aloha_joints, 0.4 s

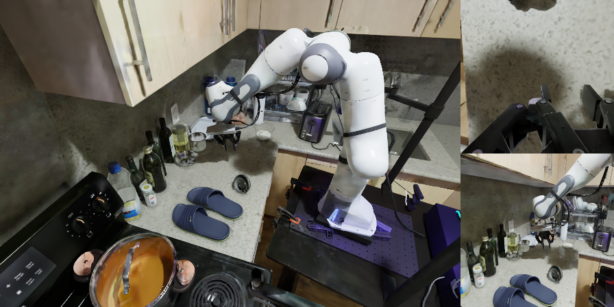R joints 8 22 -14 -116 0 126 67, 541 -70 139, -21 -7 -98, 93 28 -22, 39. Camera 120 721 816, 37 -69 -62, -88 -47 0
[0.146, 0.376, -0.253, -2.027, -0.006, 2.196, 1.166, 0.45]

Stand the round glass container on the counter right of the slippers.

[-0.041, 0.429, -0.295, -1.963, -0.056, 2.261, 0.726, 0.45]
